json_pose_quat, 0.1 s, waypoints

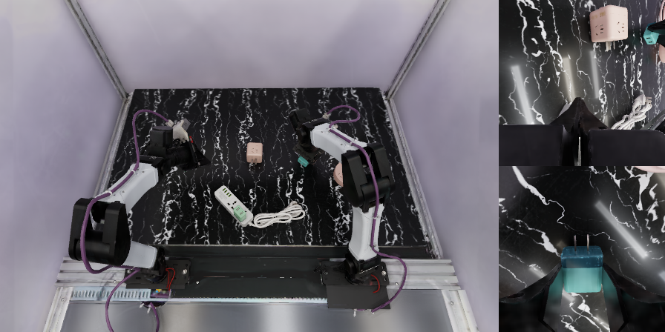R 406 -192 37, 36 -29 -89, -68 -73 -4, 41. L 338 162 120, 56 -57 -60, -14 -77 62, 0. Camera -161 1 955, 50 2 -87, 1 -100 -2
{"right": {"position": [0.406, -0.192, 0.037], "rotation": [0.069, 0.902, -0.360, 0.229], "gripper": 0.041}, "left": {"position": [0.338, 0.162, 0.120], "rotation": [0.334, 0.893, 0.036, 0.299], "gripper": 0.000}}

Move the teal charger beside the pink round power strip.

{"right": {"position": [0.398, -0.206, 0.027], "rotation": [0.101, 0.898, -0.364, 0.225], "gripper": 0.025}, "left": {"rotation": [0.332, 0.894, 0.037, 0.300]}}
